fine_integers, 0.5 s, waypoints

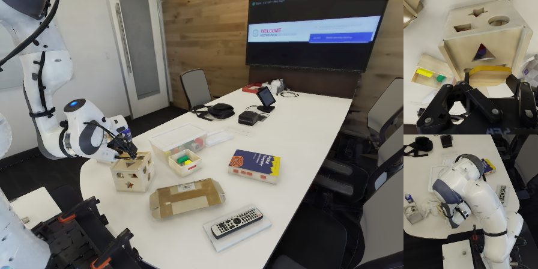R 446 250 173, 48 19 -86, -38 93 -1, 68. Camera 81 -495 648, 68 57 -45, 63 -78 -3
44632,25034,17299,-5018,25594,1277,6824

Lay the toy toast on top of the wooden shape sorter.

45088,24938,14962,-5887,26251,1327,2853
